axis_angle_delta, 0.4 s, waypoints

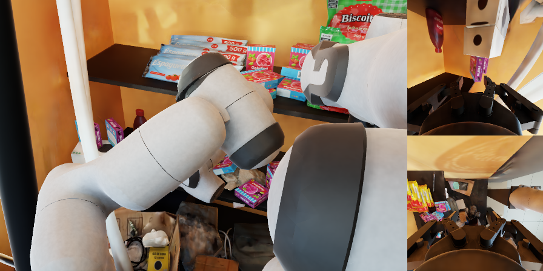R 332 -215 771, 0 0 -100, -100 0 0, 85. L 524 415 587, 31 95 10, -94 32 -10, 54. Camera -328 -134 1264, 78 29 -55, 35 -94 0

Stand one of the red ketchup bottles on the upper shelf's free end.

left position: 0.5 -0.8 0.0; rotation: 0.17 -0.44 0.88 6.1; gripper: 5.4
